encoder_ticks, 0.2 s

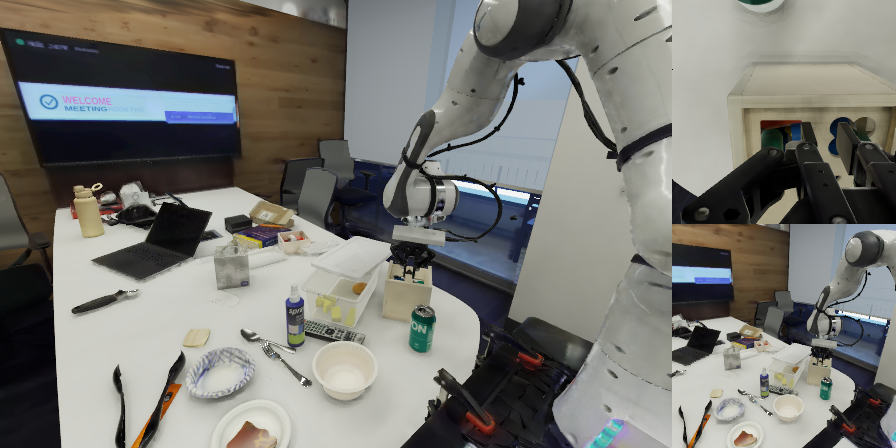R joints -9 32 -12 -127 17 158 22, 504 -205 162, 2 0 -100, 84 55 1, 23. Camera 43 505 609, 71 -62 -34, -65 -76 3
1951,2408,1911,600,2237,3851,2294,23

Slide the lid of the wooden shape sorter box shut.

1999,2305,1855,572,2188,3763,2332,64
